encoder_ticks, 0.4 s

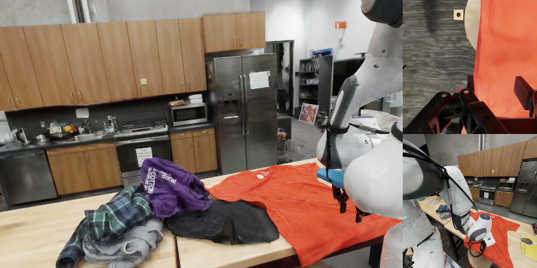R joints -29 -6 -3 -169 -1 165 54, 280 -173 72, 1 1 -100, 100 6 1, 52. Camera -212 437 576, 94 -23 -26, -26 -96 -10
1716,1978,2011,126,2034,3923,2666,52

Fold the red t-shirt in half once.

1701,2026,2016,141,2004,3954,2732,53
